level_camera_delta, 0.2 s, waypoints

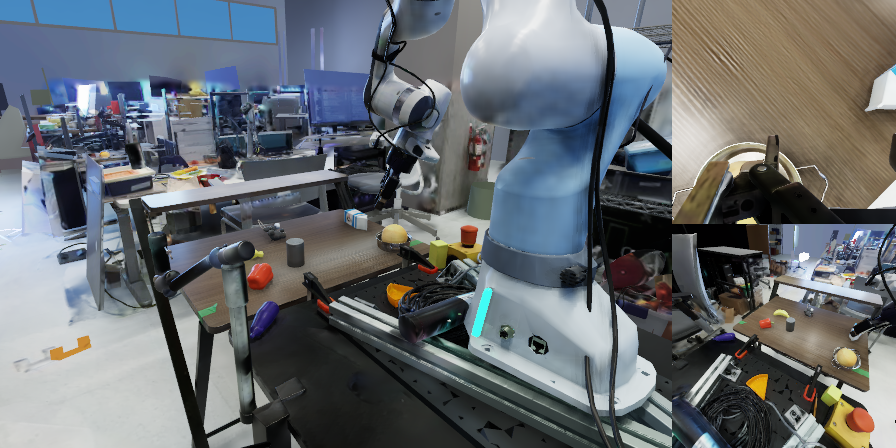R 121 311 1039, -40 91 6, 13 -1 99, 73. Camera 416, 0 34 94, 100 0 0

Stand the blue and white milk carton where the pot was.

R494511519503545513495
